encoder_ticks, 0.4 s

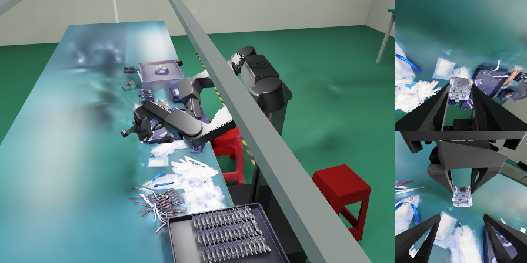R joints -59 10 98 -95 -31 -70 51, 506 41 156, 88 14 -45, 30 -90 31, 83. L joints 70 -15 -68 65 98 68 -66, 570 63 163, 5 -32 -95, 39 -86 31, 42. Camera 436 1321 1048, -9 -82 -56, -99 11 0
1372,2159,3167,969,1694,1251,2626,83,2850,1880,1276,2791,3168,2817,1293,42

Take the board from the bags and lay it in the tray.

1372,2159,3164,969,1693,1252,2627,84,2845,1883,1275,2787,3169,2815,1293,31
